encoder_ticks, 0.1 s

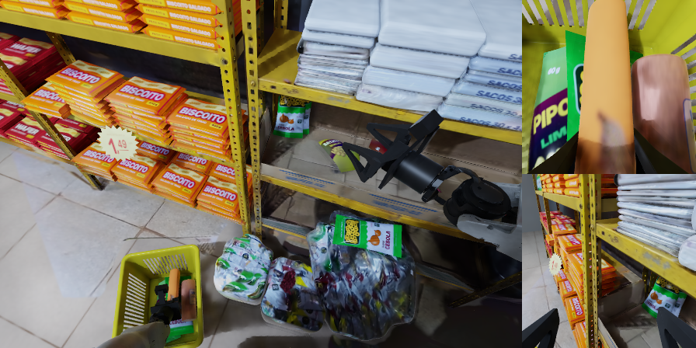R joints -69 -77 93 130 -72 13 -13, 522 -135 882, 74 67 -3, 67 -74 0, 75. L joints 17 29 -85 -28 97 -18 1, 374 413 102, 60 7 -80, 18 -98 5, 37. Torso joints -533. Base. Camera 164 59 1242, 60 0 -80, 0 -100 0
1259,1171,3108,3525,1234,2193,1899,75,2236,2382,1081,1733,3155,1843,2064,37,-533,0,0,2048

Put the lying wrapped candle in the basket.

1259,1171,3108,3525,1234,2193,1899,76,2235,2390,1078,1720,3153,1851,2060,25,-533,0,0,2048
